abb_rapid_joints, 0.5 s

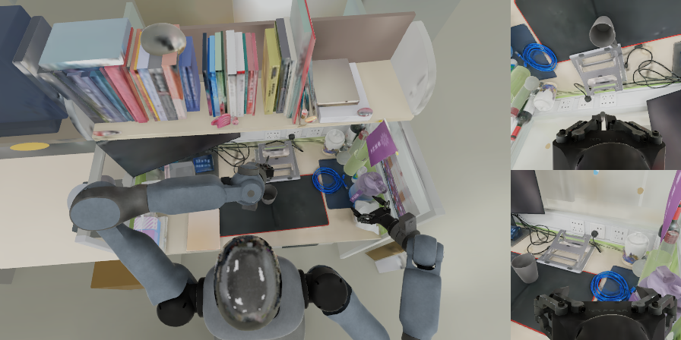R joints -127 51 108 121 49 -34 -51, 304 -459 276, 76 30 -58, 37 -93 0, 103. L joints 100 68 -104 -116 0 -6 62, 432 -79 416, 60 -24 -76, 29 96 -8, 8. Camera -8 -22 1305, 43 -2 -90, -7 -100 -2
T_ROB_R: MoveAbsJ [-127.2,51.1,107.5,121.1,49.5,-33.8,-50.9], vmax, fine, tool0;
T_ROB_R: g_MoveTo 103.2;
T_ROB_L: MoveAbsJ [99.8,67.9,-104.4,-116.2,-0.2,-6.3,61.6], vmax, fine, tool0;
T_ROB_L: g_MoveTo 7.9;

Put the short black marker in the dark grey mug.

T_ROB_L: MoveAbsJ [105.1,71.6,-101.4,-113.9,-0.3,-6.7,60.1], vmax, fine, tool0;
T_ROB_L: g_MoveTo 0.0;
